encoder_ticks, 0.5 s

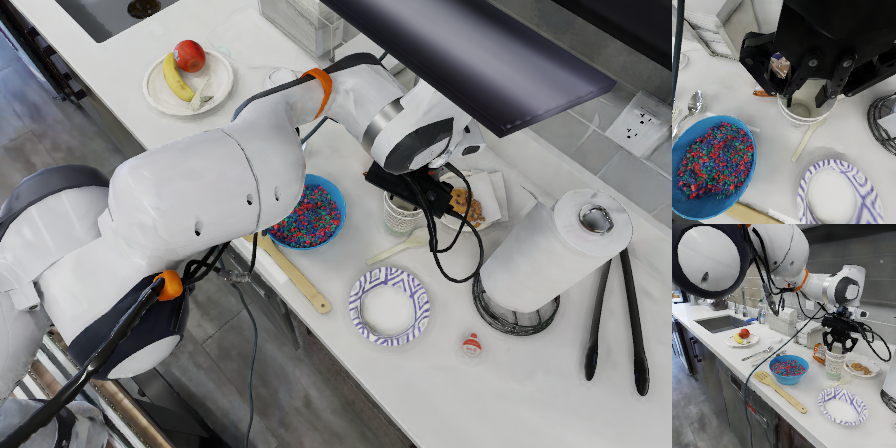R joints -22 46 10 -67 -7 110 -23, 719 -184 114, -5 3 -100, 19 -98 -4, 47. Camera 302 -369 876, 34 30 -89, 66 -75 0
1803,2568,2167,1282,1971,3300,1789,47

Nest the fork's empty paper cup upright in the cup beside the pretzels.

1803,2559,2166,1273,1967,3300,1792,48
